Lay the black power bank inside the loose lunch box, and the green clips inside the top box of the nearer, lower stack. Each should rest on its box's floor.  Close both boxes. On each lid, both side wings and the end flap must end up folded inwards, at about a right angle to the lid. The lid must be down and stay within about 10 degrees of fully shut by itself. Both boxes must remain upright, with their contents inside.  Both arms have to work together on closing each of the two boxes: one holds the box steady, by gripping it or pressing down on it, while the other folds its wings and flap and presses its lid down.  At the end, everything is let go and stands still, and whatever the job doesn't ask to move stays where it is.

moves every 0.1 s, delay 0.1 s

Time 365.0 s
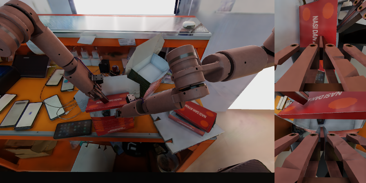C546 R479610325443574535580543541000e584539325 L469601335532594513523505403000e378518319 E500546

L500503499
L500503499
L500503499
L500502499
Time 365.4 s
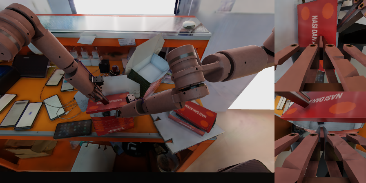C546 R479610325443574535580543541000e584539325 L469602334532594513523505403000e378519320 E500546

L500502499
L500502499
L500502499
L500502499
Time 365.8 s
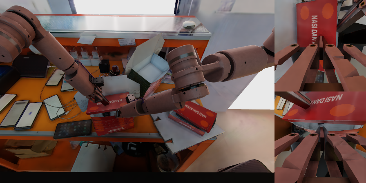C546 R479610325443574535580543541000e584539325 L469603334532594513523505403000e378519320 E500546

L500502499
L500502499
L500503499
L500503499
